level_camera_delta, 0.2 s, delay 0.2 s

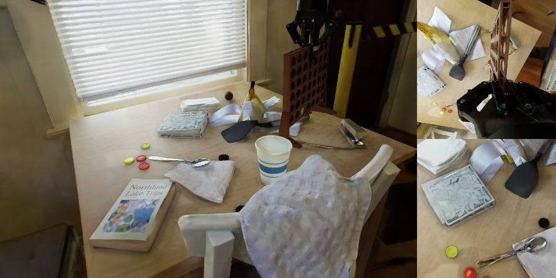R 266 169 760, 3 100 -3, 73 -4 -68, 15. Camera 439, -4 48 88, 100 8 0

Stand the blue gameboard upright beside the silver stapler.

R557499492503470504485
